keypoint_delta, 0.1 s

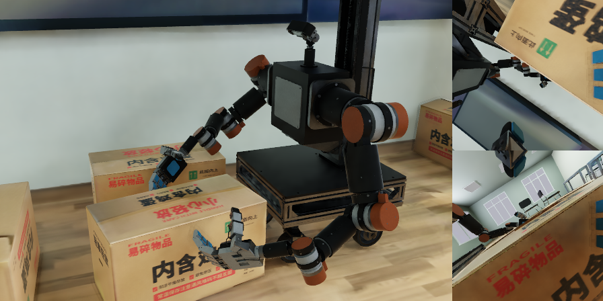R -210 725 1734, 61 -14 -78, 24 -91 35, 141, tips -102 -34 150, -163 -200 128, -135 -219 125, -106 -238 122. L 5 744 1340, 7 -41 91, -50 78 39, 143, tips -104 36 147, -155 202 129, -126 220 127, -94 234 127. Camera 1111, 0 34 94, 100 0 0

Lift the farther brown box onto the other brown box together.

R500500500500506499504499503t500500500i501501501m500501500r500501500 L500500500498503502502497498t500500500i500500500m500500500r500500500
